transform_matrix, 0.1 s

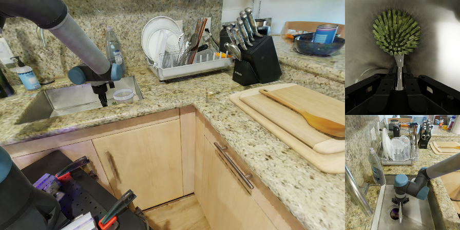R 514 440 24, 1 0 -100, -54 -84 0, 7. Camera 64 -405 509, 66 52 -54, 59 -81 -6
matrix: 0.841 -0.540 0.008 0.514 -0.541 -0.841 0.001 0.440 0.006 -0.005 -1.000 0.024; gripper: 0.007

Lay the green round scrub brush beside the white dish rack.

matrix: 0.841 -0.541 0.003 0.514 -0.541 -0.841 -0.005 0.437 0.005 0.003 -1.000 0.033; gripper: 0.000
